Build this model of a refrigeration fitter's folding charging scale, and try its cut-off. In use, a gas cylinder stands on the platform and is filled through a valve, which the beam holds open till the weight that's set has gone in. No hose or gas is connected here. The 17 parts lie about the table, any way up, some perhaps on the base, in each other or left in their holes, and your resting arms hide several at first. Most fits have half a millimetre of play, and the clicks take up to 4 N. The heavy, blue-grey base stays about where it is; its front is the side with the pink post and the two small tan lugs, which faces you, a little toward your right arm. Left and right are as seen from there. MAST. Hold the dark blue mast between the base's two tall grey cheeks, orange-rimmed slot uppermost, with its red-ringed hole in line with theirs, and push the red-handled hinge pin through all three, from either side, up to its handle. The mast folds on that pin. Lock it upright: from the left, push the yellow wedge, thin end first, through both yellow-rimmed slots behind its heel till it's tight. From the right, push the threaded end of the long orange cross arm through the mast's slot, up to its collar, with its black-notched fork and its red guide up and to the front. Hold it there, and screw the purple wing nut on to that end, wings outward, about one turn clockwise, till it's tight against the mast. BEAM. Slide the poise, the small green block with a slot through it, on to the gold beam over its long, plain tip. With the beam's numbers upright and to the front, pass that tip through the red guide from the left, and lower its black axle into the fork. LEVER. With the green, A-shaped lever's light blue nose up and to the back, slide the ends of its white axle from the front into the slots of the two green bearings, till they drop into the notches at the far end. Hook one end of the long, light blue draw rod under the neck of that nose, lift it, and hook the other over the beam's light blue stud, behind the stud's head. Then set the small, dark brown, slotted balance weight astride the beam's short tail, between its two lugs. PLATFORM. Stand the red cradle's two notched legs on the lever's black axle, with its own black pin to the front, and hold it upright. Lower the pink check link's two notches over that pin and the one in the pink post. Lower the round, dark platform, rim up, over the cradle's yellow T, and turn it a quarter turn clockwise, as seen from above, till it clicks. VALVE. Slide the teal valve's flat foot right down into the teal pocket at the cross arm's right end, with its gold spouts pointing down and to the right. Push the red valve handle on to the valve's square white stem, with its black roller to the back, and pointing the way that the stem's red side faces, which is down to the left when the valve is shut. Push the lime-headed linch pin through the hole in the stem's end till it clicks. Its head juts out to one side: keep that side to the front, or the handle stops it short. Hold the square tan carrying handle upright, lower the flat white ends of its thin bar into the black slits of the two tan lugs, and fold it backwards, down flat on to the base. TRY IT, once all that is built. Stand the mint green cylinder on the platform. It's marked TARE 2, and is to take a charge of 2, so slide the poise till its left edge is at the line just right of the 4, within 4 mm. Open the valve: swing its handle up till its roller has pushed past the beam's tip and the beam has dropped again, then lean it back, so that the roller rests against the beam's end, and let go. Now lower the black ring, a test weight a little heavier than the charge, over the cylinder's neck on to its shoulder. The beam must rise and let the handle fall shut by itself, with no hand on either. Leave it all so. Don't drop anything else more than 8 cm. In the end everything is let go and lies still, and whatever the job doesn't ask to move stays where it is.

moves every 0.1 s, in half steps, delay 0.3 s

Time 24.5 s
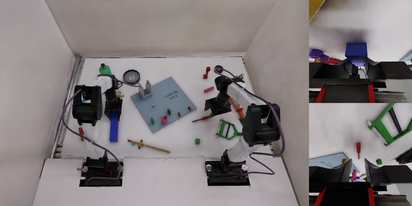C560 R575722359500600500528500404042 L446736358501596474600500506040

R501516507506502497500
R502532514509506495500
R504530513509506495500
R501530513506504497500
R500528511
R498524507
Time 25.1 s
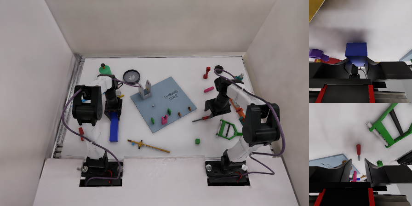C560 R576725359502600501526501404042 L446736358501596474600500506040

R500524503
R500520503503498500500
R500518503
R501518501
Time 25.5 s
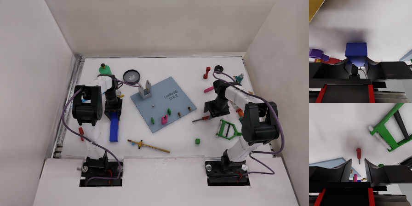C560 R576729360503600502525501403042 L446736358501596474600500506040

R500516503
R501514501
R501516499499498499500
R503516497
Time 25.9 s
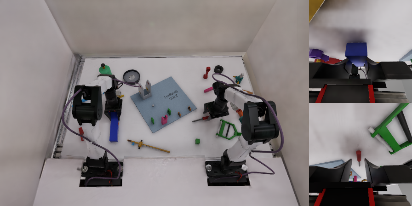C560 R576732360503600503525502403042 L446736358501596474600500506040

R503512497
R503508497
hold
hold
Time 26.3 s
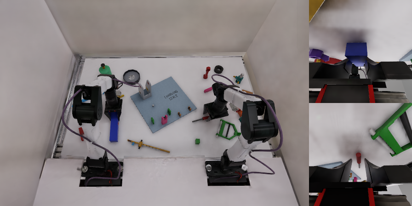C560 R576734359503600502525501403042 L446736358501596474600500506040

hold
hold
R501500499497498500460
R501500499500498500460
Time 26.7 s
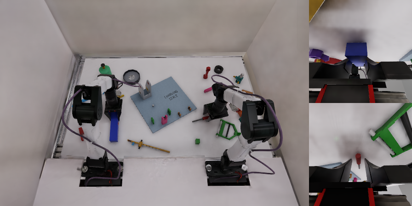C560 R576735359503600502525501403042 L446736358501596474600500506040

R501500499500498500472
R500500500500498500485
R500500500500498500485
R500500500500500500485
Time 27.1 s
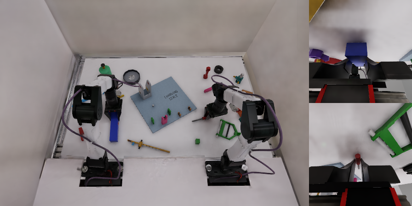C560 R576735359503600502525501403016 L446736358501596474600500506040

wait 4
R500472494497498500490 L496472496498502504490
R502448490 L493442490497504506490
R487426507507486504490 L492430497502514514490
R471408527518476510490 L491428503509524524490
R468416533522476512490 L491448503509526524490
R459420544529470514490 L495454518518524527490
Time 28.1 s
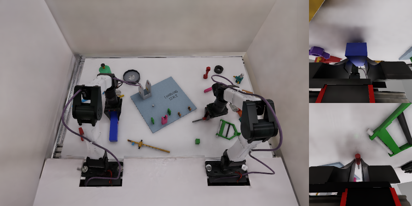C560 R576733358503600500526499404016 L446733358501596473600501506040

R453426550535468514490 L493456537527518532490
R446420556541462514490 L497446561540516534490
R440410568546458514490 L503436577550512533490
R437404573552454514490 L506432588557508531490
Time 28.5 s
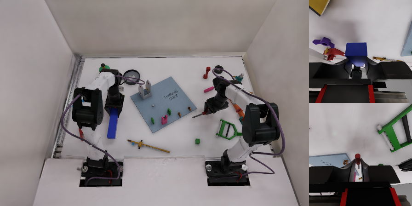C560 R574725363501600509537508407016 L447724360490597480599510496040

R437402573553454516490 L507432595560502529490
R436404569553452513490 L510434601563498526490
R433400566556452513490 L512432606567494522490
R432396564556452513490 L514426608572490518490
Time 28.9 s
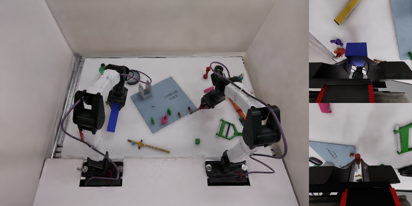C560 R568717369494597523553522418016 L450716368477597500597523491040

R432390562558454512490 L515420609573486513490
R433386560559454513490 L517412611576482508490
R430382557560454512490 L518406612576480505490
R428386557559452513490 L515404609578478501490
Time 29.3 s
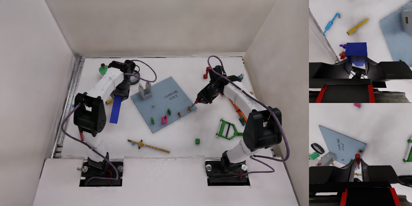C560 R561709376484591539569538438016 L454706380468591525594533499040

R425386557559452513490 L514400608578476498490
R441402548549464511490 L507420587562480499490
R439404546549464511490 L507414587562478496490
R435402548551460513490 L509410588564476492490
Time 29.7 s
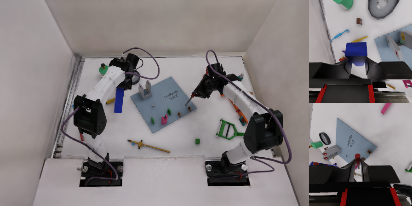C560 R555702381475583549577548458016 L456698389466583543594533512040

R425396554556454516490 L511398591570474489490
R416392560560450517490 L513390592574472488490
R415406564559448519490 L513380587575470489490
R415418564557446517490 L512374582577470488490
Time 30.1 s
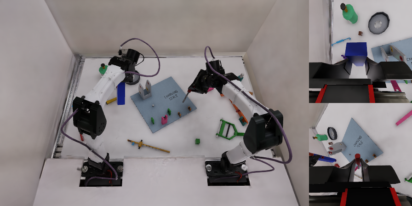C560 R548695386464574557582554481016 L458689398463573557593526527040

R419428566557446517490 L516366573578468487490
R420430564559446516490 L519366564578466487490
R423430559559450516490 L531364548577466491490
R428430554559452516490 L541364532575466492490
